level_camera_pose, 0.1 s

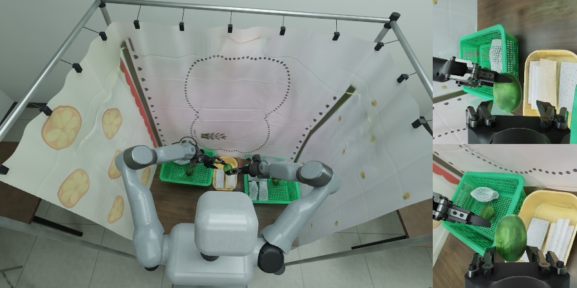R 110 1270 566, -64 74 22, 76 56 33, 52. L 60 1244 593, 72 69 0, -69 72 3, 77. Camera 1468, 2 85 52, 100 -2 0
R528817391436574522576556533052 L515811398572569500431572503077

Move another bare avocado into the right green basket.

R543818390442578524581551530048 L504808399567574500426567507078
